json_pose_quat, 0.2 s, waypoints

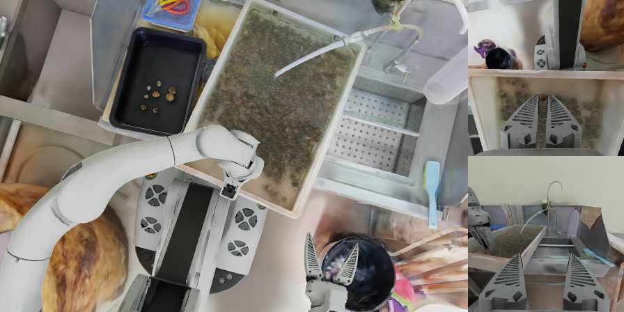R 335 -410 254, 92 3 -38, 2 -100 -2, 119. L 466 -135 184, -1 -8 -100, 14 99 -8, 21. Camera 374 -127 1400, 10 3 -99, 25 -97 0
{"right": {"position": [0.335, -0.410, 0.254], "rotation": [0.015, -0.832, -0.002, -0.555], "gripper": 0.119}, "left": {"position": [0.466, -0.135, 0.184], "rotation": [0.004, -0.073, -0.997, 0.040], "gripper": 0.021}}

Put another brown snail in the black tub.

{"left": {"position": [0.491, -0.081, 0.212], "rotation": [-0.004, -0.064, -0.997, 0.037], "gripper": 0.019}}
